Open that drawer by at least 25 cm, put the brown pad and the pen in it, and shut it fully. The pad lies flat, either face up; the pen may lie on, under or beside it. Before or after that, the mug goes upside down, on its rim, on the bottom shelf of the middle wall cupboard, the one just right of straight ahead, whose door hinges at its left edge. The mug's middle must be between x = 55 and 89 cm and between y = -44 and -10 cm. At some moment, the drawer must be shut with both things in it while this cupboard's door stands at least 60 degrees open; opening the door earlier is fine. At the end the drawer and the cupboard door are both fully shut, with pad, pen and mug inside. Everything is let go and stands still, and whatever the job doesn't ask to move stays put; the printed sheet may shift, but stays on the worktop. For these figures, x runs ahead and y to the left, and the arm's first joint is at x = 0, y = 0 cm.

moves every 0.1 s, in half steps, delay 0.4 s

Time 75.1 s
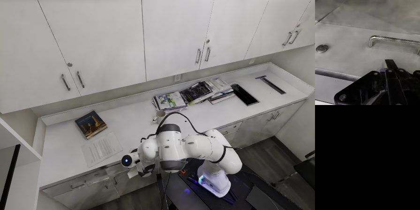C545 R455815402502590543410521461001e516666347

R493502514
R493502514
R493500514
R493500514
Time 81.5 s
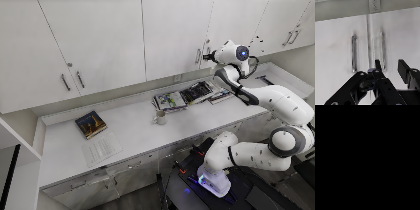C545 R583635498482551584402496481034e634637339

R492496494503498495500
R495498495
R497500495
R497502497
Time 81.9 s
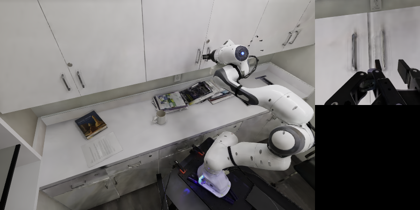C545 R582634499483550585402499481034e634636339

R499502496
R499502496
R499502496
R499502496
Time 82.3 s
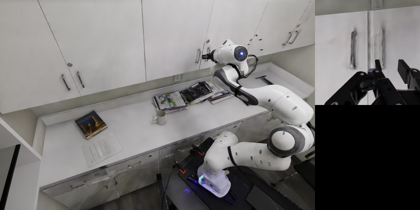C545 R582634498483550585402501480034e634636339

R499502496
R499502496
hold
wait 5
R497506511
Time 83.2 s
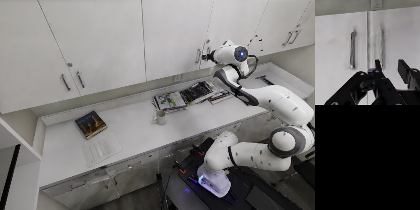C545 R582634498483549585402501480034e634637339

R495512522
R489526548
R485538572
R485534570
R485532578
R487524580
R491520579
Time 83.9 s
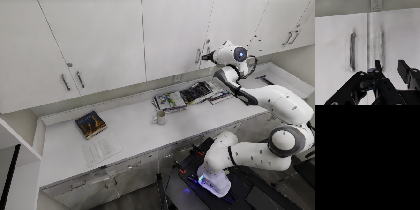C545 R581636499482550585402501479034e634636340

R493516572
R495512563
R496506557
R498502550
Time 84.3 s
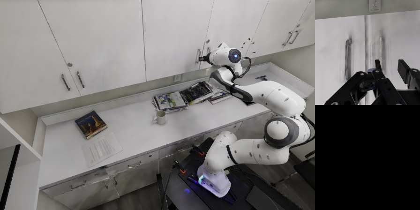C545 R579643508481550584402500478034e631632347

R499500544
R500498539
R501498535
R501498535
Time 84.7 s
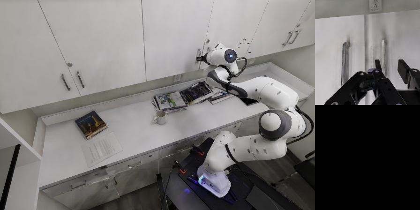C545 R577647514482551584402500478034e628629353

R501498535
R502496532
R501494529502502501467
R502492522502502501467
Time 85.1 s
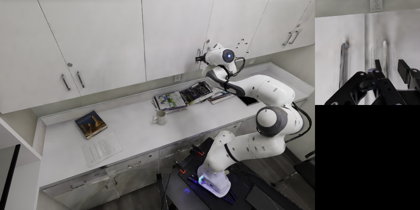C545 R577648517482551584402501479034e626628356

R503490520502502501469
R502490518502502501479
R502490518502502501489
R498490517502502501492
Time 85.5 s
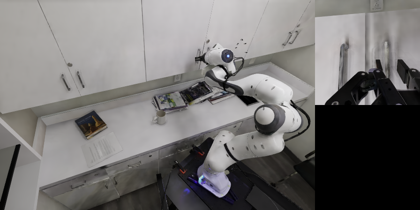C545 R576649519482551584402501479026e625627357

R498490517502502501492
R498490517502502501492
R498490517
R498490517
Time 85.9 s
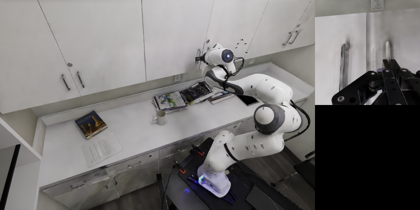C545 R577649519482550585402501479009e625627357

R498490517
R498490517
R498490517
R498490517
R498490517
R498490517
R498490517
R498490517
R498490517
R498490517
R498490517
R498490517
R498490517
R498490517
R498490517
R501490510
R501490506500504502492
R506490490500506500492
R510490473500508500492
R517490446498514500492
R521490420498516500492
R522490400498518500492
R521490387498516500492
R518490392498514500492
R513490389498514500492
R509490388500514500492
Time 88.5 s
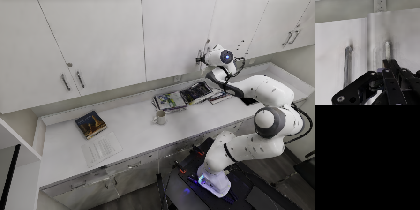C545 R578649514487552585401501485009e624627352

R506490387500514498492
R501490382500514498492
R496490379500514498492
R492490380500514500492
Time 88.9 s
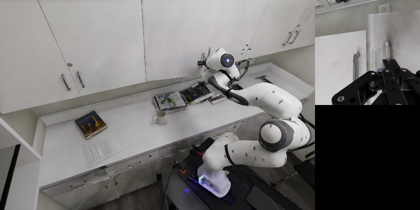C545 R581649501494554584400500493009e625631339

R487490382500514500492
R480490381500514500492
R479490384500512500492
R473490385500512502492
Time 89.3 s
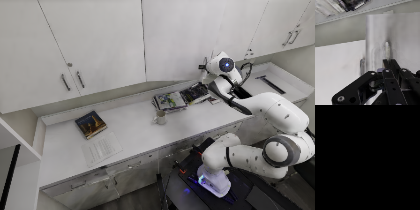C545 R581649487502556583400501502009e626637327

R467490387500512502492e485558425
R464490390499512502492e483556432
R458490391499514502492
R455490394498514500492
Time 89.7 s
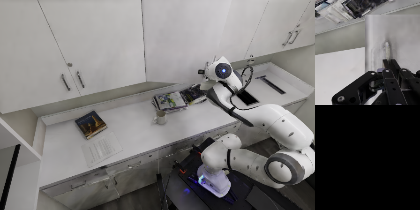C545 R580649472509557582401501510009e626644317

R451490397500512500492
R448490400500512502492
R442490403499512502492
R441490406499512502492
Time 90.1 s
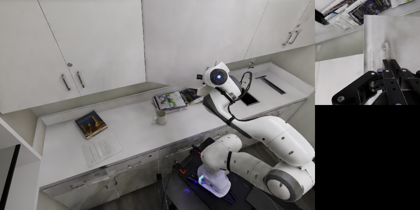C545 R576649457516559579402501519009e625651308

R436490409497512503492
R432492412496512501492
R431492414494512501492
R426492418494512501492
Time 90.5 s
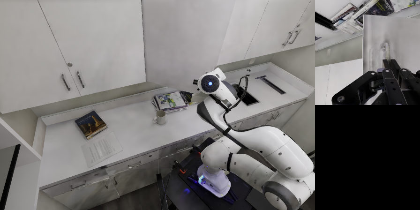C545 R570649443522559577404501527009e623656303

R422492421495512503492
R421492423492514502492
R418492428492516502492
R414492431490516502492
